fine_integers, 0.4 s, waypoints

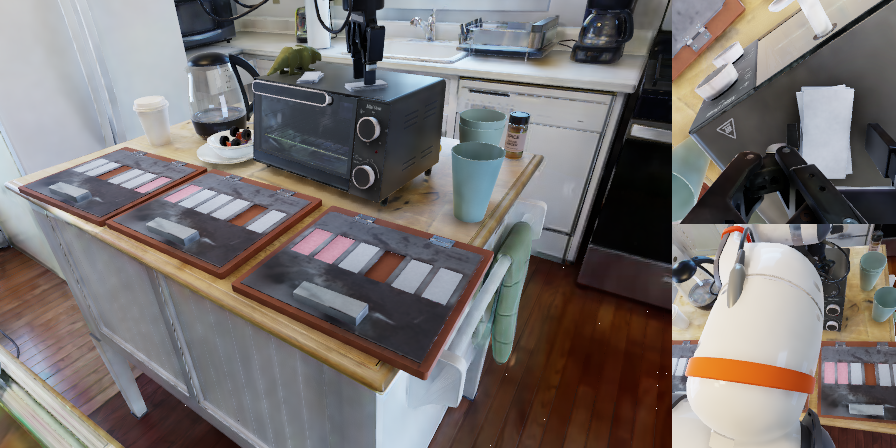R 730 -160 226, 0 -1 -100, 65 76 -1, 54. Camera 1 -567 410, 71 47 -52, 54 -84 -3
73034,-16000,22620,10924,29442,-140,5395

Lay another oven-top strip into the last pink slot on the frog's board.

72985,-16388,22474,10776,29535,-24,5336
